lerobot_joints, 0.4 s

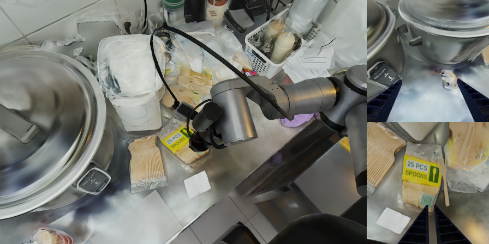R joints -53 -62 46 -123 -63 87 -40, 357 -186 82, 27 7 -96, 29 -96 1, 13. L joints 45 67 57 -122 109 50 119, 348 418 261, 76 -31 -57, -38 -92 -1, 103. Camera 200 0 775, 31 -24 -92, -61 -80 0
{"right_j1.pos": -52.8, "right_j2.pos": -62.4, "right_j3.pos": 45.7, "right_j4.pos": -123.2, "right_j5.pos": -63.0, "right_j6.pos": 87.5, "right_j7.pos": -39.7, "right_grip.pos": 12, "left_j1.pos": 44.9, "left_j2.pos": 66.9, "left_j3.pos": 57.3, "left_j4.pos": -121.5, "left_j5.pos": 108.8, "left_j6.pos": 49.7, "left_j7.pos": 118.7, "left_grip.pos": 100}

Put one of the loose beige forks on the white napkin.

{"right_j1.pos": -52.0, "right_j2.pos": -62.1, "right_j3.pos": 47.6, "right_j4.pos": -108.7, "right_j5.pos": -66.5, "right_j6.pos": 82.4, "right_j7.pos": -58.2, "right_grip.pos": 17, "left_j1.pos": 44.9, "left_j2.pos": 66.9, "left_j3.pos": 57.3, "left_j4.pos": -121.5, "left_j5.pos": 108.8, "left_j6.pos": 49.7, "left_j7.pos": 118.7, "left_grip.pos": 100}
